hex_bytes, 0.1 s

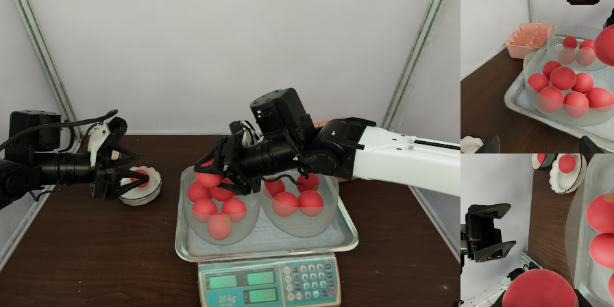R -41 387 407, -83 51 23, 55 83 12, 50. L -189 407 447, 82 37 43, 46 3 -89, 68. Camera 657, 0 64 77, 100 0 0

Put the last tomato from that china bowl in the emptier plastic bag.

88D8CB7A26F58337848217A16AA8648947686FD45D
